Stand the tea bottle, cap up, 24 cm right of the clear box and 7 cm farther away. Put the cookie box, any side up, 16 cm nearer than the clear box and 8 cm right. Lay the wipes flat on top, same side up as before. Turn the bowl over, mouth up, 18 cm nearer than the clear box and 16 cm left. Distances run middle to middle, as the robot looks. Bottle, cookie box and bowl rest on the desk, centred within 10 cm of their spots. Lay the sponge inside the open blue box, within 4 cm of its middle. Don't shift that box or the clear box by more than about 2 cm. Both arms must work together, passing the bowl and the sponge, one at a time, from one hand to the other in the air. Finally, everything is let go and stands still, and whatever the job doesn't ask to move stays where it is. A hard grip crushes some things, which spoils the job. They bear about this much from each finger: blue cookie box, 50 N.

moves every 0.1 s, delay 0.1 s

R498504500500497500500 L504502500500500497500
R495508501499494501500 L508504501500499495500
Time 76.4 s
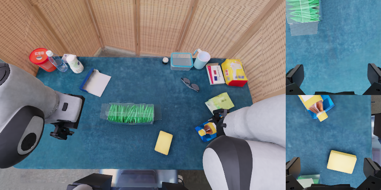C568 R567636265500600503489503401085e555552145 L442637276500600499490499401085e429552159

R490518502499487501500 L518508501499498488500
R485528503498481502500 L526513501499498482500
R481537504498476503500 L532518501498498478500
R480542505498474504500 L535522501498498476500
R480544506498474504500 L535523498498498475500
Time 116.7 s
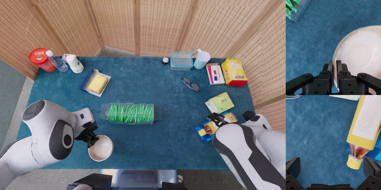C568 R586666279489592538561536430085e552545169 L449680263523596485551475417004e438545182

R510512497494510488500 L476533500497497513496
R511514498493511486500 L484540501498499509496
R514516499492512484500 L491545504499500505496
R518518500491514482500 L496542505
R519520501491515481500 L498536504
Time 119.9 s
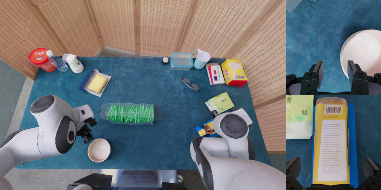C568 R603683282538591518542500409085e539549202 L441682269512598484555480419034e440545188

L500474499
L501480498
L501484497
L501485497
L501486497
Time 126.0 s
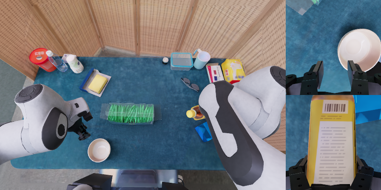C568 R572656292484599502525506403054e545546188 L441670270512598483556479420034e443546179

R448495515493499532490
R448498520493499534490
R452504525492499535490
R456509528492500536490
R461516533491501536490
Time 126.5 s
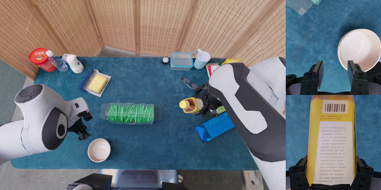C568 R559654298456590498520507402054e556546196 L441670270512598483556479420034e443546179

R465521537491501537490
R470526540491501536490
R473530543491502536490
R477525535492501530490
R478526534492501529490e554547557
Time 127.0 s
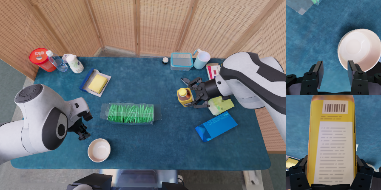C568 R553662311431572496513506401054e577554212 L441670270512598483556479420034e443546179

R477526535492500529490e548553556
R477522530493500526490
R477527526494499523490
R479530520494499521490
R480529515494498519490
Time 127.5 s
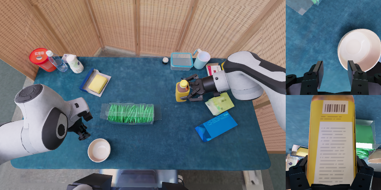C568 R552672322418556495508504400054e591567225 L441670270512598483556479420034e443546179

R480527512495498517490
R480523509496498515490
R481515505497497513490
R481512501497497511490
R482511498498496510490
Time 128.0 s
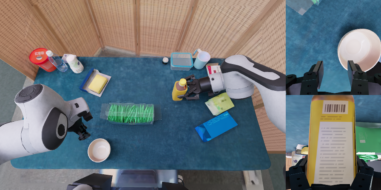C568 R551679326413549496506502400054e597576232 L441670270512598483556479420034e443546179

R482511495498496509490
R482512494498496509490
R482513493498496508490
R482514493498496508490
R482513493499496508490
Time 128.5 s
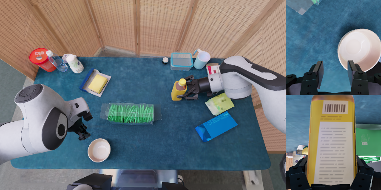C568 R551682327412548496506501400054e598579234 L441670270512598483556479420034e443546179

R483511494499496508490
R483509494499496507490
R483508494499496507490
R483507493499495507490
R482507493499495507490
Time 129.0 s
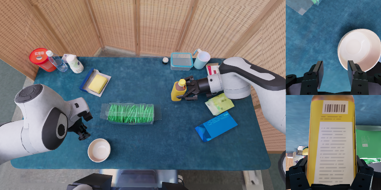C568 R551683327412547495506500400054e598581235 L441670270512598483556479420034e443546179

R484506494500496507490
R489504497500498505490
R495500499501499504490
R500497500
R503495500
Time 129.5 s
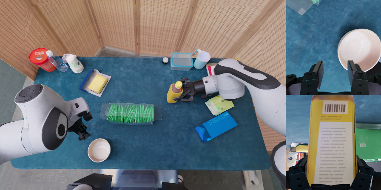C568 R546686325410542491510500400054e598583237 L441670270512598483556479420034e443546179

R503496500
R501497499
R500499498
R500499497
R500499497
R500499497
R500499497
R500499497
R499505497
R499511497
R499514498
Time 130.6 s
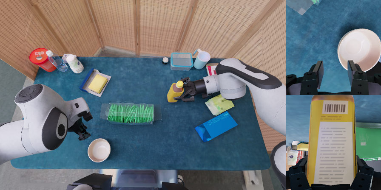C568 R547685325409541491510500400054e598584237 L441670270512598483556479420034e443546179

R500517500
R500519502
R501520503
R501518504
R501515505
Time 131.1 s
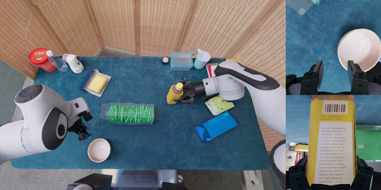C568 R546688324409540491510500400054e599585237 L441670270512598483556479420034e443546179

R501512506501501498531
R501510506501501497531
R500509506501500498531
R500508505500500498523
R499508503500500498513
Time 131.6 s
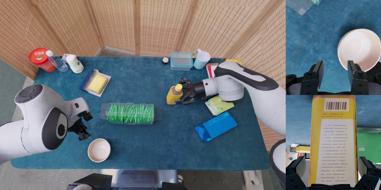C568 R547689325409541492509501400081e599585238 L441670270512598483556479420034e443546179

R499509502
R499507500
R500505499
R501502499
hold
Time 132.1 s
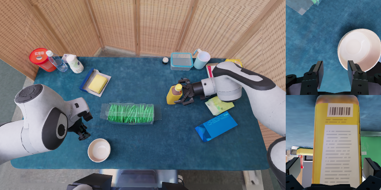C568 R546691325410542492509501400084e599586239 L441670270512598483556479420034e443546179

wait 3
R509493500
R518487500
R536474501
R550462500
R557464493500498496471
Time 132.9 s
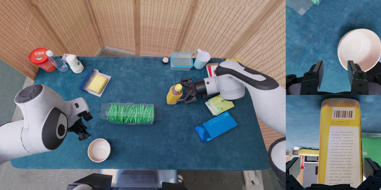C568 R553688327410543493509502400084e600586237 L441670270512598483556479420034e443546179

R557471487501497492471
R550479483501496489475
R543486478501494487485
R541490476502493486495
R539493475502493486500
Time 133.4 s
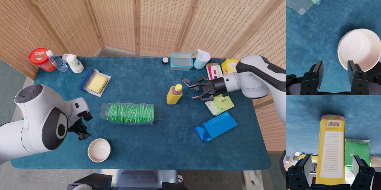C568 R574683325418556491513503401056e601581233 L441670270512598483556479420034e443546179

R540493474504493485500
R542494472504493485500
R540495472505493485500
R541497471505493484500
R541498471506493484500
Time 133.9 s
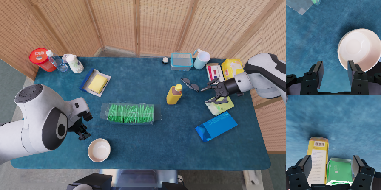C568 R591683319431571488521503402056e599576229 L441670270512598483556479420034e443546179

R539498471506493484500
R540498471506494484500
R541498470505493484500
R539498470505494484500
R540498470505493484500
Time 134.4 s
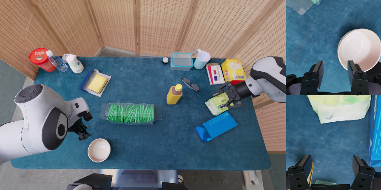C568 R608684313448585488529504404056e597570225 L441670270512598483556479420034e443546179

R540498470506493484500
R539498470505493484500
R539498469505493484500
R540498469505493484500
R538498469505493485500
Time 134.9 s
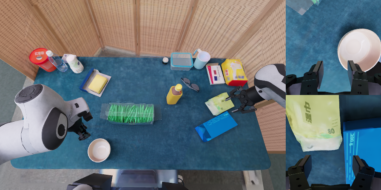C568 R625685307468594490536502407056e595566221 L441670270512598483556479420034e443546179

R533505471504494486500
R527511473504495488500
R520515476503495490500
R515515478502496493500
R512512481502496494500
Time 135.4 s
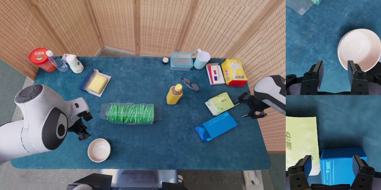C568 R637689301484598493541500409056e594564219 L441670270512598483556479420034e443546179

R507510485502497496500
R503510487501498498500
R500510489
R500510490
R500512491
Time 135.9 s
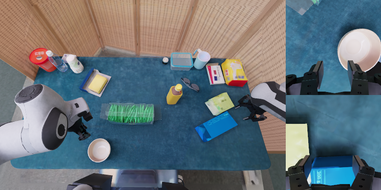C568 R639692299487599494543500410056e594564219 L441670270512598483556479420034e443546179

R501513491
R501512492
R500510492e498500502
R500507493e496499501
R500504493
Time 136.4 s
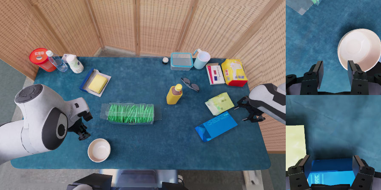C568 R639695299487599493543499410056e595565219 L441670270512598483556479420034e443546179

R498503495
R497502495
R497502495
R497502495
R497501496
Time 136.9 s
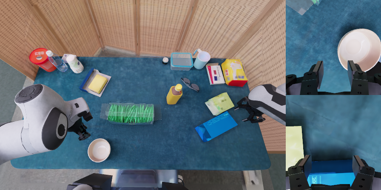C568 R639696298487599493544500410056e595565220 L441670270512598483556479420034e443546179

R498499497
R498498498
R499497499
R499496499
R499497499
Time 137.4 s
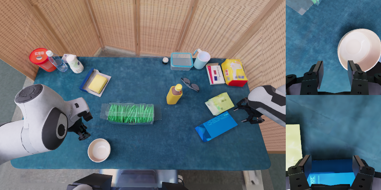C568 R639696298487599494544500410056e594565220 L441670270512598483556479420034e443546179

R500498499
hold
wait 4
R499510500
R499520500
R498532500
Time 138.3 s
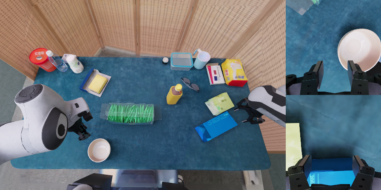C568 R638696297487599494544500410056e594565220 L441670270512598483556479420034e443546179

R497542501
R490538498
R483530495
R474518488500502499500
R467508483500505499500
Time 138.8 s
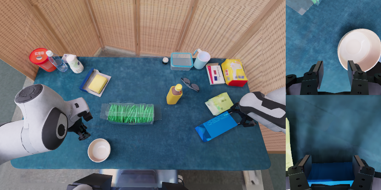C568 R634707294486599494544501410056e595566222 L441670270512598483556479420034e443546179

R468502482500506499500
R463498478499509499500
R459496476499510499500
R462496478500510499500
R458496478500510500500
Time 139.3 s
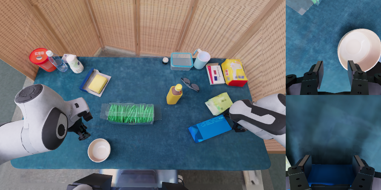C568 R623709287487599495538500407056e591562220 L441670270512598483556479420034e443546179

R455496478500511500500
R460496481500510500500
R457495482500510499500
R455495482500510499500
R459496485500509499500
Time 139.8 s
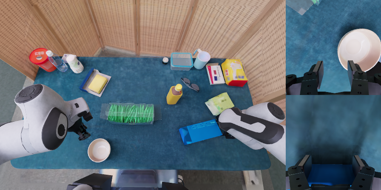C568 R609709280486599496528500404056e584557216 L441670270512598483556479420034e443546179

R456496486500507500500
R454496488500506500500
R458496490500505500500
R455497491499505499500
R452497491500504499500
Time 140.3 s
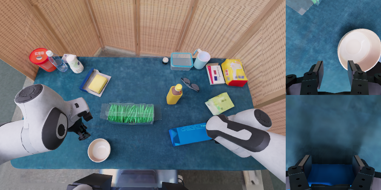C568 R595709274486599497523500403056e578554213 L441670270512598483556479420034e443546179

R457497493500503499500
R454497493500503500500
R453496493500503500500
R459496495500503500500
R456496494500503499500
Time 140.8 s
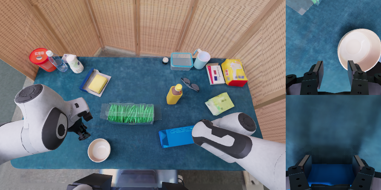C568 R580709271485599497521500402056e572552211 L441670270512598483556479420034e443546179

R453497494500503499500
R457497495500503499500
R454497494500503499500
R452497494500503499500
R457497495500503500500
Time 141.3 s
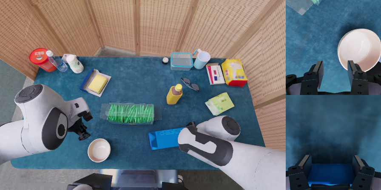C568 R566709268486599497520500402056e566550210 L441670270512598483556479420034e443546179

R454497495
R452497495501503500500
R460497497
R462498497
R464498498
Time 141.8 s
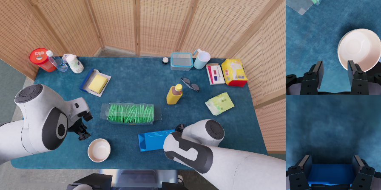C568 R552708265486599498518500402056e561549208 L441670270512598483556479420034e443546179

R478489501
R491479503
R504458506
R513441507
R524445514499499500494
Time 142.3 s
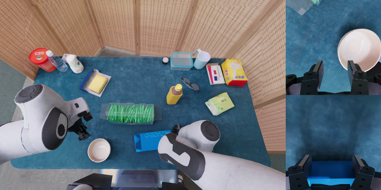C568 R549702265485599498516500401056e556547202 L441670270512598483556479420034e443546179

R532456521500498499494
R537470525500497500494
R540485527498497501500
R541494529497496502500
R541498531497496502500
